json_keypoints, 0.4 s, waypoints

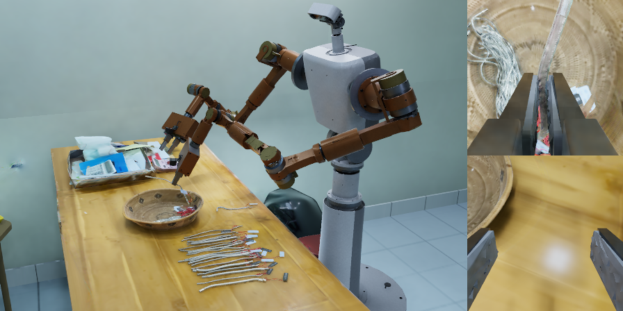R 532 -334 182, 66 26 -70, 37 -93 0, 45. L 557 -94 140, 46 -14 -88, -26 -96 1, 3. Camera 951 1616 874, -32 -88 -34, -94 34 0
{"right": {"points": [452.6, -365.4, 266.3, 519.4, -303.5, 181.6, 543.9, -364.1, 181.8]}, "left": {"points": [501.7, -77.2, 245.6, 553.5, -105.1, 140.3, 559.7, -82.5, 140.0]}}

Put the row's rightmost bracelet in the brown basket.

{"right": {"points": [454.2, -368.6, 266.3, 520.8, -306.4, 181.7, 545.3, -366.7, 181.7]}, "left": {"points": [526.9, -86.8, 161.4, 578.3, -112.4, 55.5, 583.6, -93.1, 55.3]}}
